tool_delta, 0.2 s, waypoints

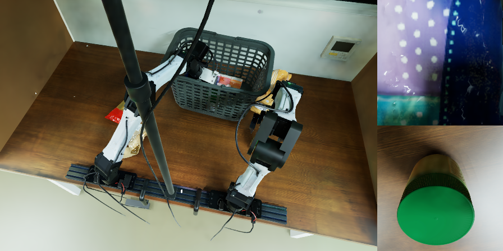R 309 839 442, -4 100 -8, 92 0 -40, 106. L 64 857 775, 31 87 39, -31 48 -82, 69. Camera 963, 0 86 50, 100 0 0

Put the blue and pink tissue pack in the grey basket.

R500500500500500500501 L503511510497501499460
